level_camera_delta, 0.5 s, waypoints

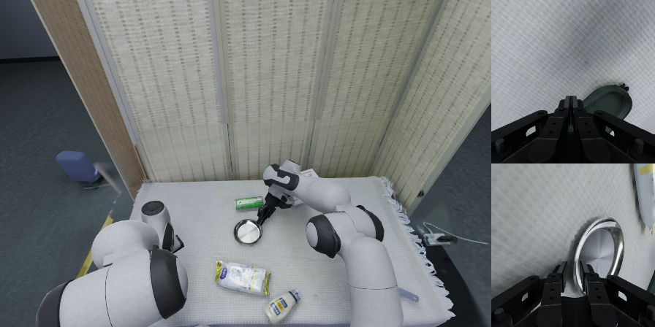R 37 1079 675, -48 75 -45, -55 -66 -51, 18. L -352 987 470, -11 99 0, -75 -8 -66, 1. Camera 1106, -2 71 70, 100 3 0

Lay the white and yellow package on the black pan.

R504471508499501501500 L512502498497494498499
